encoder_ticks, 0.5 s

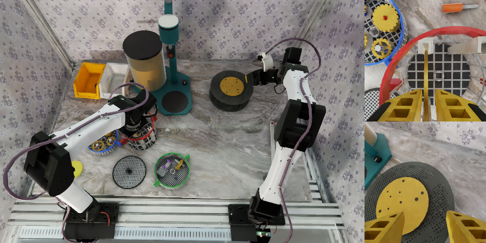R joints -15 130 111 -40 -43 -31, 554 -334 134, 55 56 -63, 55 -80 -23, 44. L joints -36 98 75 -61 -21 -75, 305 171 112, 28 25 -93, 67 -74 0, 12. Camera -84 -49 877, 48 2 -88, 1 -100 -2
1882,3523,3314,1596,1560,1696,44,1641,3164,2904,1349,1810,1194,12

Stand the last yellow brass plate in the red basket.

1922,3553,3406,1477,1648,1729,44,1627,3134,2963,1274,1826,1164,23
